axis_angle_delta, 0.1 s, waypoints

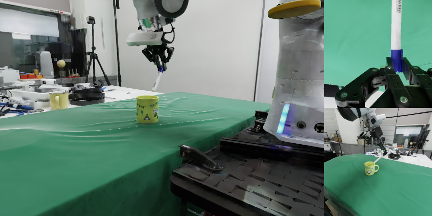R 510 -54 204, 13 -47 -87, 96 29 -1, 17. Camera -111 648 236, 65 -73 -21, -75 -66 1

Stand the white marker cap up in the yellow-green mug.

position: -1.4 5.2 1.1; rotation: -0.88 -0.35 0.32 9.0; gripper: 0.1
